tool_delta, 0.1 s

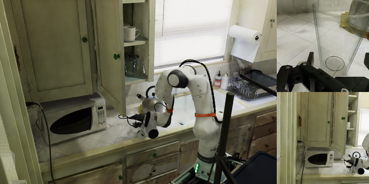R 19 1082 1703, -23 31 92, 97 1 24, 88. Camera 1142, 0 43 90, 100 0 0

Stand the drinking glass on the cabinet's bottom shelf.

R496499537499496498499
